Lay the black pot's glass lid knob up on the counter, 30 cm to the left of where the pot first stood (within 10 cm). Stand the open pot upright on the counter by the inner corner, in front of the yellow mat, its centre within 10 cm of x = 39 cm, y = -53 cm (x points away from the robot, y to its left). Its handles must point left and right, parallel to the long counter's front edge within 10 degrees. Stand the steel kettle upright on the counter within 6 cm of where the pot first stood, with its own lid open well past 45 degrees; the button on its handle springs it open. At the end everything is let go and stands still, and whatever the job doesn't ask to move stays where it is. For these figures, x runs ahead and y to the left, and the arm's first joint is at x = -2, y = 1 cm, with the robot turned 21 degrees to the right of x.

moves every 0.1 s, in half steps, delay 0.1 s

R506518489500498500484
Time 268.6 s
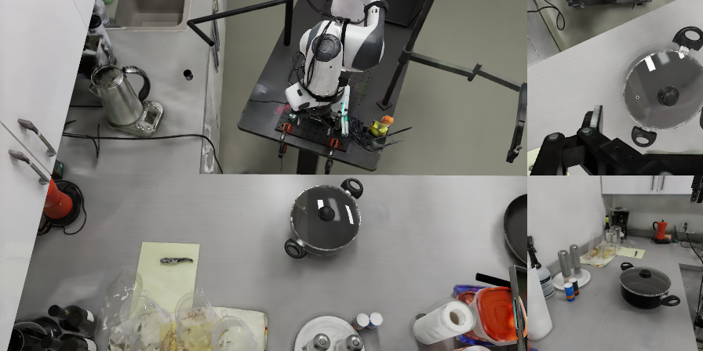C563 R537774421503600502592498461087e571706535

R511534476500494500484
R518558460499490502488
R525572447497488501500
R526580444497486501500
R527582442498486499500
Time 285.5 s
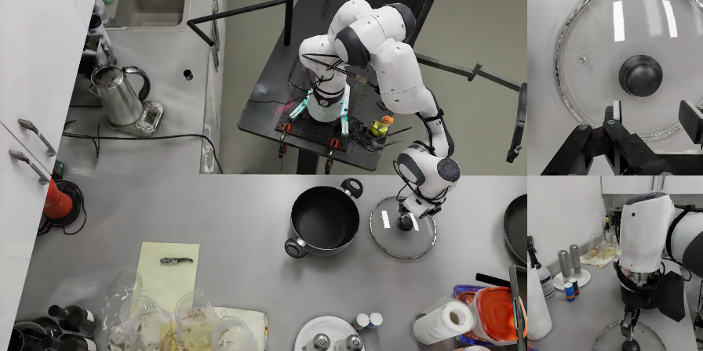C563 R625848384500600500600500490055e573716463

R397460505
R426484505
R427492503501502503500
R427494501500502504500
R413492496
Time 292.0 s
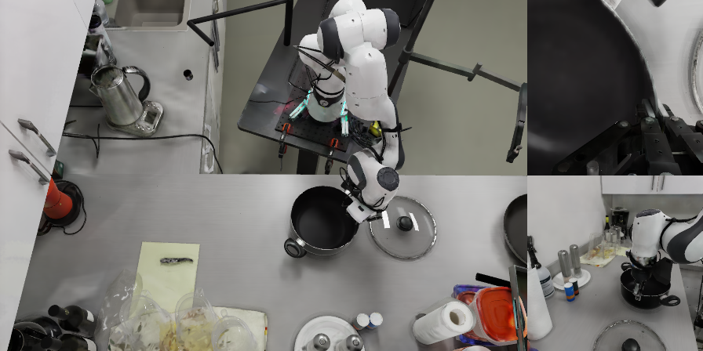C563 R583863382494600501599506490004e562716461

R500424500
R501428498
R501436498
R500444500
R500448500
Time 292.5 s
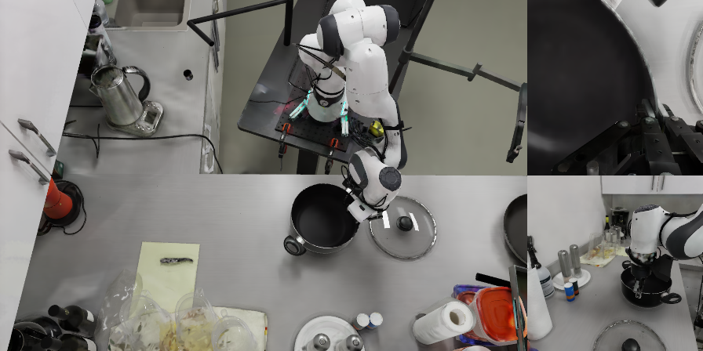C563 R583859382494600502599507489004e562714463

R500452500
R498458499
R497470501
R497482501
R497494501
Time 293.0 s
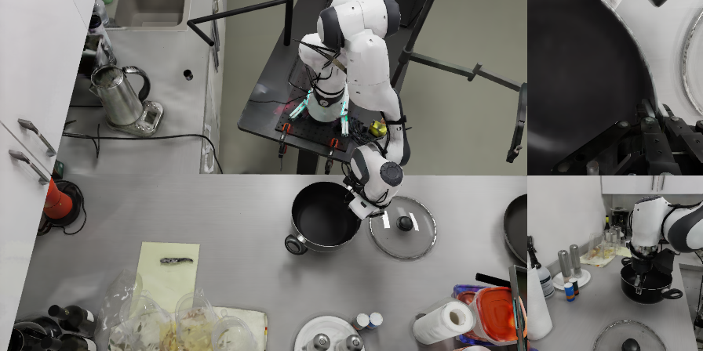C563 R583853382494600501599506490004e562712467

hold
R502506496
R503506495
R504504493
R504504493
R504504493
R504504493
R504504493
R502504492
R479504493500504500496
R455504494500508500496
R428504494500512500496
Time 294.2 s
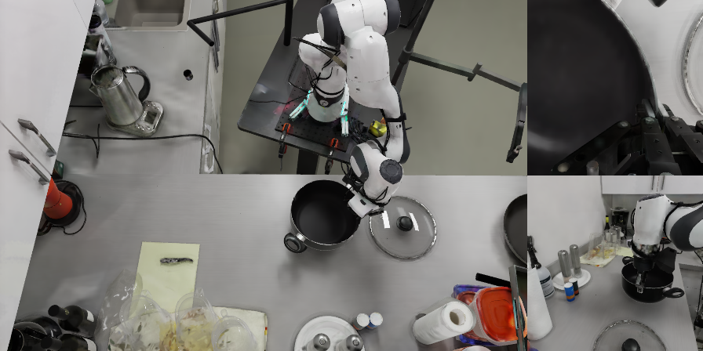C563 R582853383494600501599506489004e562711468

R406504496500514500496
R398504499500514500496
R424502501498510499496
R426502505498510499496
R427500508497512501496
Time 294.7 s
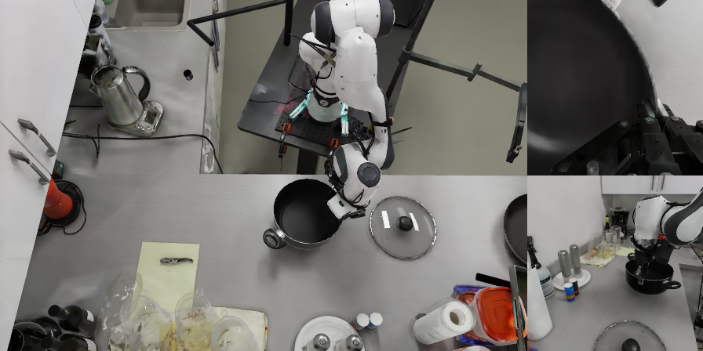C563 R566853381494600502598506481004e558711468

R417500509499514502496
R431500510499510502496
R424498509498512499496
R420498508498512499496
R411498508498514499496
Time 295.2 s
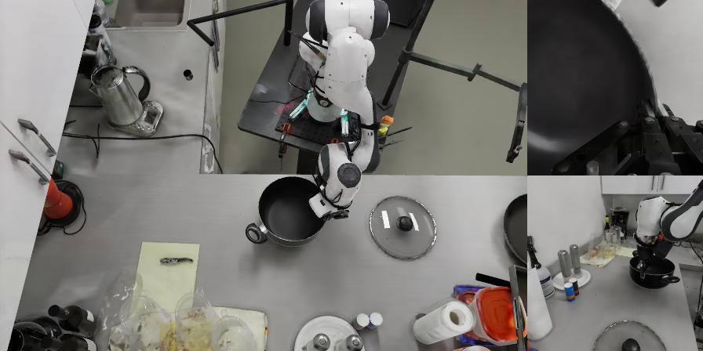C563 R551854382495600502596506472004e554712469

R425498507499510502496
R424498506499510502496
R421498502497512501496
R411496499497514501496
R426498498497512501496
